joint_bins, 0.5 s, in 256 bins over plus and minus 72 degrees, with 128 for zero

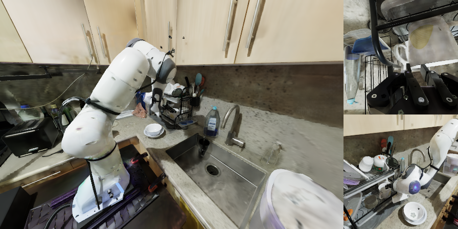R joints -18 39 52 -118 -119 120 135, 659 251 168, 82 -23 -53, 34 93 12, 28. Camera -9 -413 561, 62 66 -42, 73 -68 1

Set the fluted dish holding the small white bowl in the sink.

126 119 134 121 137 127 127 81
